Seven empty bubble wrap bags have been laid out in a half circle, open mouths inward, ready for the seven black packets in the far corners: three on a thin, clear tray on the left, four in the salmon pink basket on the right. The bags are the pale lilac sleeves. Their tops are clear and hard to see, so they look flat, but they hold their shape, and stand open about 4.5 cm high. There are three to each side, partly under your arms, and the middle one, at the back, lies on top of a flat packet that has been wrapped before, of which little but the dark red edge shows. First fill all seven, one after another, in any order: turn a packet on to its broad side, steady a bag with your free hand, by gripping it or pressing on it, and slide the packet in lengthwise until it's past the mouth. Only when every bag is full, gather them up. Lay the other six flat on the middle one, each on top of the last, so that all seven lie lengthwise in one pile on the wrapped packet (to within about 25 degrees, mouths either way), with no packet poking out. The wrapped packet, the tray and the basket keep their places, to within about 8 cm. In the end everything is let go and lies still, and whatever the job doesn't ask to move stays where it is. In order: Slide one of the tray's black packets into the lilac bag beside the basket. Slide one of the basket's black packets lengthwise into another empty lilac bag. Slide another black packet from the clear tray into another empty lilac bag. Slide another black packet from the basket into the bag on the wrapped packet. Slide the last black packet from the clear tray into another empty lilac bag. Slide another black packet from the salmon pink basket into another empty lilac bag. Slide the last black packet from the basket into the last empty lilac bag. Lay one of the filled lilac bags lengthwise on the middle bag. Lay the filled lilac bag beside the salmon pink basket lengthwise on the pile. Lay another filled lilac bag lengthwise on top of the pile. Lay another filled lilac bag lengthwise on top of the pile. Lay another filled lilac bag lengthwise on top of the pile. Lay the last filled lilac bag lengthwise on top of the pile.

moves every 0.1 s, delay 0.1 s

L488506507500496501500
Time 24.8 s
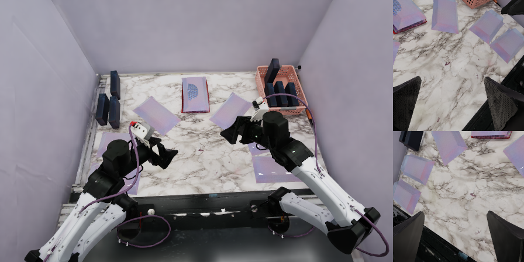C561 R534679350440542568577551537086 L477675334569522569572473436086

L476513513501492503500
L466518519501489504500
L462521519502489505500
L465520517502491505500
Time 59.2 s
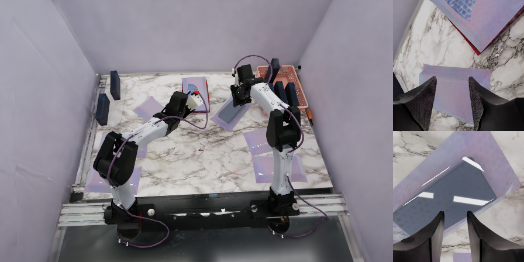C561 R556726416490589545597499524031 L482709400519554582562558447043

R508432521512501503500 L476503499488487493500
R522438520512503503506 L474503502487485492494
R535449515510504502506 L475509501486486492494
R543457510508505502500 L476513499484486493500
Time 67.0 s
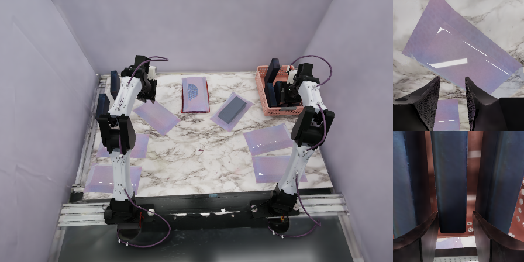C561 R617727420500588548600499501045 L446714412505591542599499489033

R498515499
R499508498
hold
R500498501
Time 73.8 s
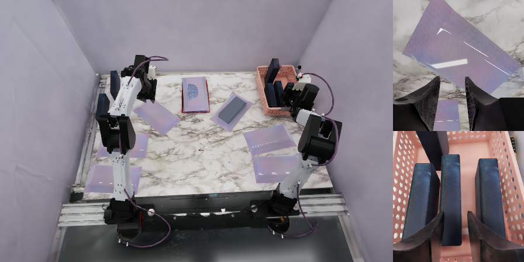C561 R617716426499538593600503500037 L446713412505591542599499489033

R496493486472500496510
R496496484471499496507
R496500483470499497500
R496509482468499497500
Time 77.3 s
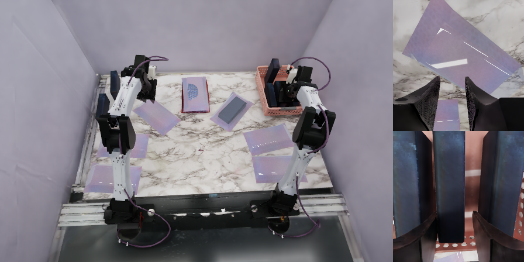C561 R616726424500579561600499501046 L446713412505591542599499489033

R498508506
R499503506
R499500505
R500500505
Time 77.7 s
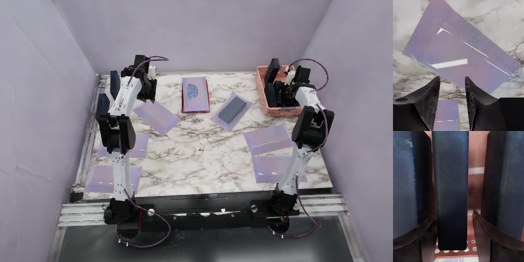C561 R616729425500580560600499501046 L446713412505591542599499489033

R500501505
R500501504
R499501504
R499502502
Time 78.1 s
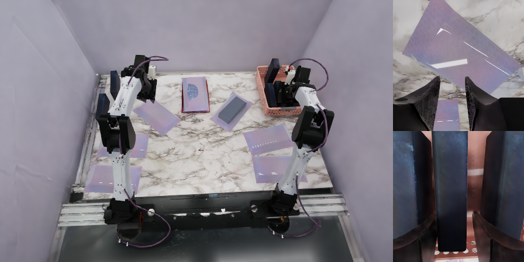C561 R616728425500579561600499501046 L446713412505591542599499489033

R499503500
R499504499
R500504498
R500504497
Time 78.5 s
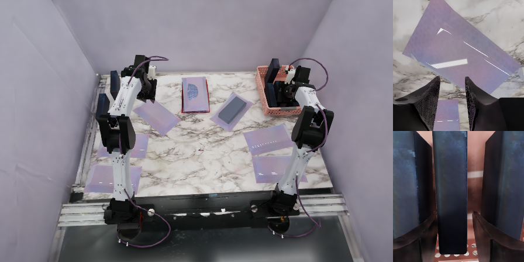C561 R616728426500578562600499500046 L446713412505591542599499489033

R500503497
R500502497
R500501498
hold
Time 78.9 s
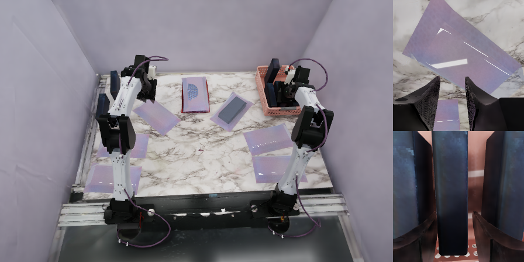C561 R616729426500579562600500500046 L446713412505591542599499489033

hold
hold
R500500499500499500460
R500500499500499500460
R500500499500500500467
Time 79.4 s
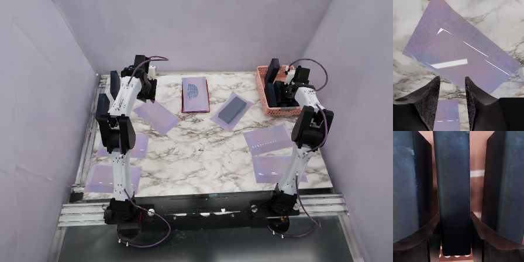C561 R615729426500579562600500500034 L446713412505591542599499489033

R499500499500499500468
R499500499500499500468
R499481499
R499462499
R499444499
R500427501
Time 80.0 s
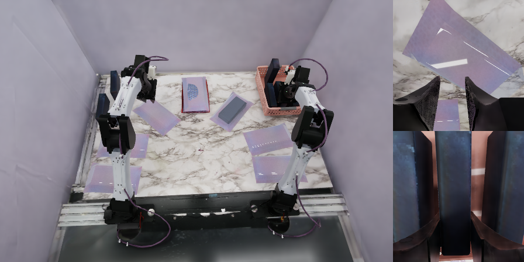C561 R615728425500580559600500500034 L446713412505591542599499489033

R500416504506500499490
R500415502508500499490
R499419498508500500490
R499416496508500500490
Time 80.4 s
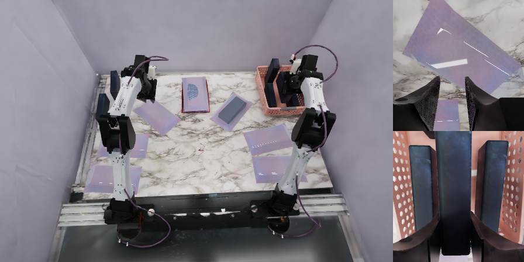C561 R616711427500579561600500500034 L446713412505591542599499489033

R498430497508499500490
R497450498507499500490
R496477496503499501490
R496486495
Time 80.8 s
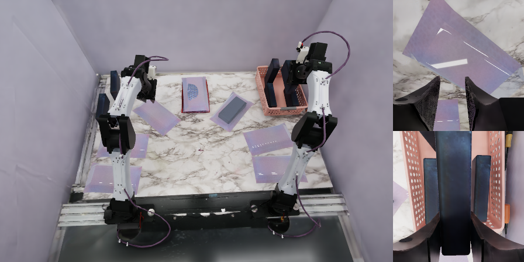C561 R616695427501576565600499500034 L446713412505591542599499489033

R497483498503499501490
R498482501504499501490
R498481502505499501490
R499481503505500500490
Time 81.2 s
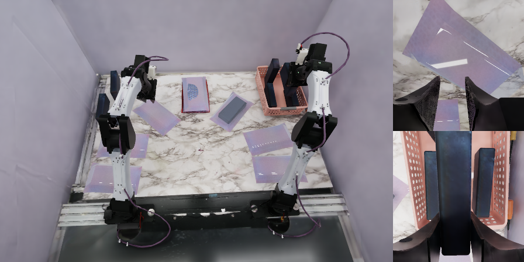C561 R615696425500578563600500501034 L446713412505591542599499489033

R500483503505500500490
R501486502504500500490
R501490501503500500490
R501492500
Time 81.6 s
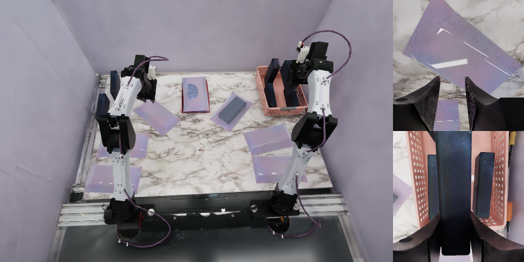C561 R615694426499576565600500502034 L446713412505591542599499489033

R502493500
R502494499
R502494499
R502495500
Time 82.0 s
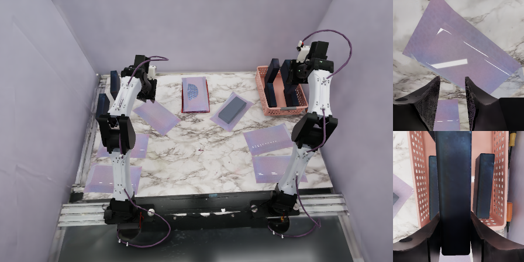C561 R614693426498576566600500502034 L446713412505591542599499489033

R502498500
R502502501
R502504501
R501504501
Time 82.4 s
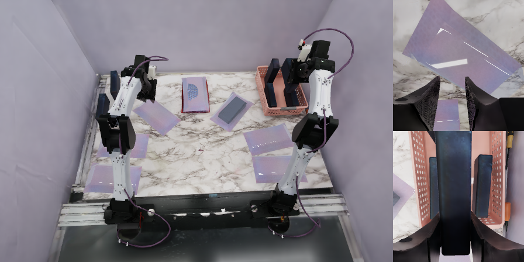C561 R615691426499575567600500502034 L446713412505591542599499489033

R500504501
R500504501
R500504501
R500504501
R500504501
R500504500
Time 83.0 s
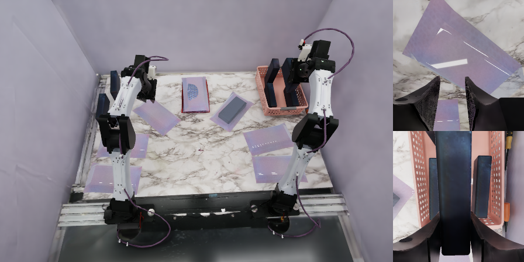C561 R615690426499574567600500501034 L446713412505591542599499489033

R500504500
R487505492499498500490
R474506484498495500490
R462505476498492500490
R467493483501493499490
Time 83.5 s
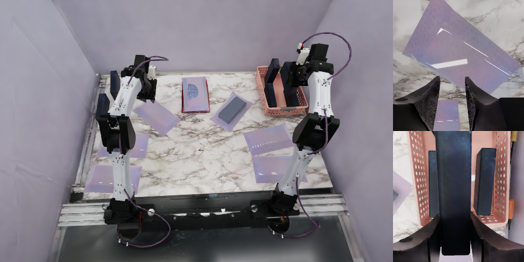C561 R613695422498577564600501502034 L446713412505591542599499489033

R463486487505491498490
R463487487505491498490
R459496480502490498490
R469498484501492499490
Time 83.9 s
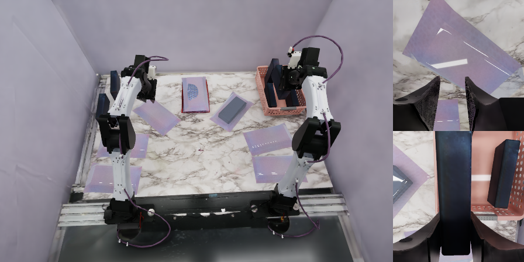C561 R602693417493576564600501509034 L446713412505591542599499489033

R467498484501491499490
R466498484501491498490
R460501478500489498490
R468499482500491498490
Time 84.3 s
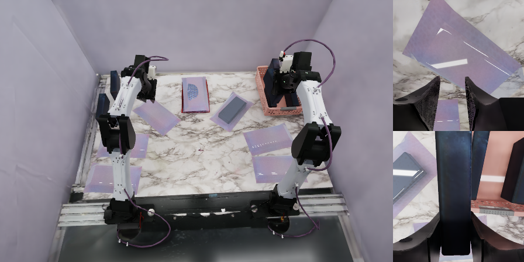C561 R593694411489577563599501516034 L446713412505591542599499489033

R466498482501491498490
R467499482501491498490
R463503477500490498490
R471502482500492498490
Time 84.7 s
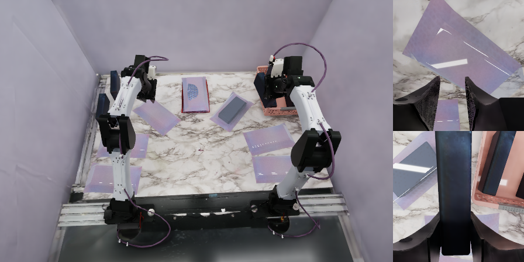C561 R582694405483577562597501524034 L446713412505591542599499489033

R468502482500492498490
R468503481500492498490
R464506477499492498490
R472505481499494498490
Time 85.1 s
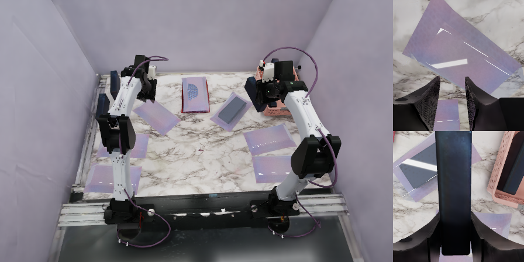C561 R572694399478577560594501533034 L446713412505591542599499489033

R470505482499493498490
R471507482500494498490
R466511477499493497490
R473510481499495498490
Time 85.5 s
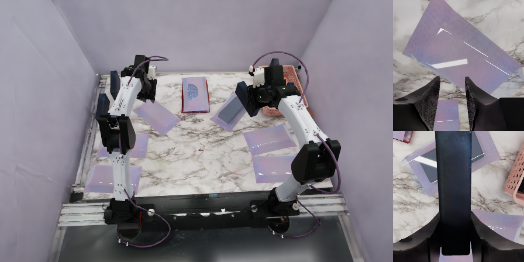C561 R562695393473577558591501541034 L446713412505591542599499489033

R470508481499494498490
R472509483500495498490
R467513479499494498490
R473511482499495498490
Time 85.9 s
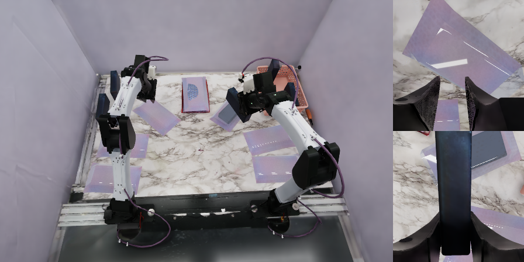C561 R553697387469577555588501548034 L446713412505591542599499489033

R472511482499495498490
R472511482500495498490
R468513478500494498490
R473511482500495498490
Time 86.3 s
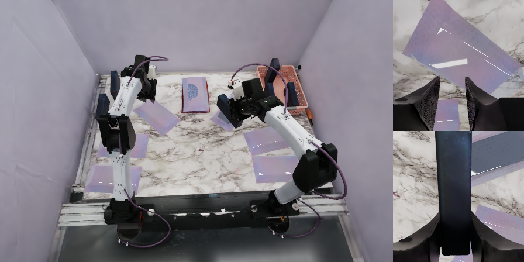C561 R543700381465578552584501554034 L446713412505591542599499489033

R472511482500495498490
R472511483500496498490
R467513479500495498490
R474511482499495498490
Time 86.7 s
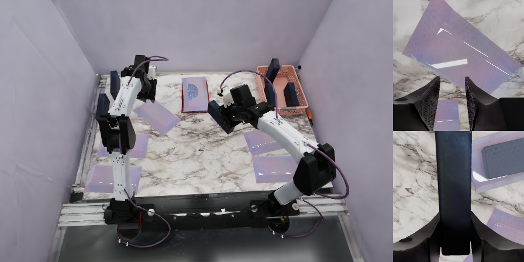C561 R533703375462578549580501560034 L446713412505591542599499489033

R473513482500495498490
R474516483500496497490
R468520480499495497490
R474518483499495497490
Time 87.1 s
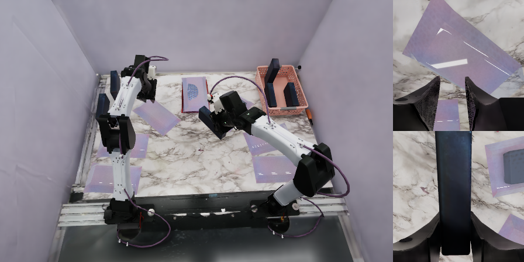C561 R524705369458578547575501566034 L446713412505591542599499489033

R478528487499496497490
R482542491498498496490
R483551490497498495490
R485544492497498495490
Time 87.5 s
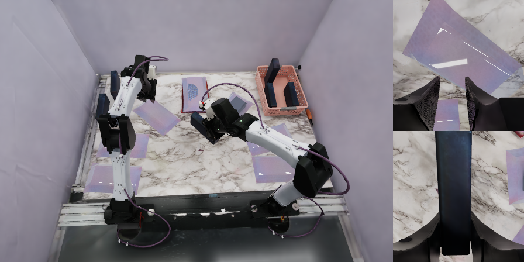C561 R517709364455577544571502570034 L446713412505591542599499489033

R490538496499499496490
R495532501
R498532503
R499533502499501497490
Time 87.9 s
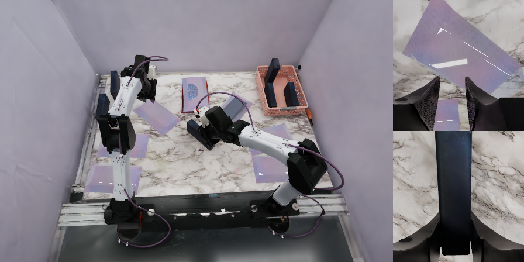C561 R513718361454578542569502572034 L446713412505591542599499489033

R499531501499501496490
R499527501499500496490
R500525500499501496490
R501524500499501496490
